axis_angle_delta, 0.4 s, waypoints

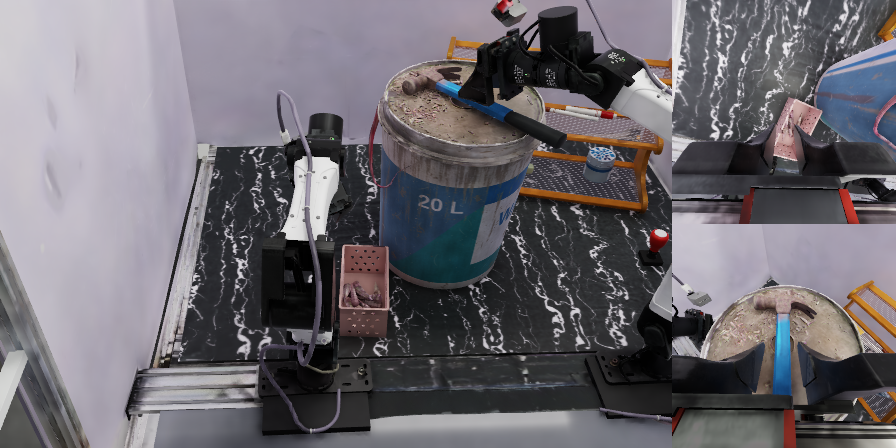R 325 11 408, 70 66 -28, 68 -73 0, 55. L 231 277 189, 59 4 -80, 32 -93 19, 31. Camera -738 297 997, 76 -3 -65, -4 -100 0

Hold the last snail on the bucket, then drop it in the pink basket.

right position: -4.9 -4.8 6.6; rotation: 0.70 -0.71 -0.02 16.3; gripper: 5.5
left position: 0.0 0.0 0.0; rotation: -0.14 -0.99 0.03 0.1; gripper: 3.2
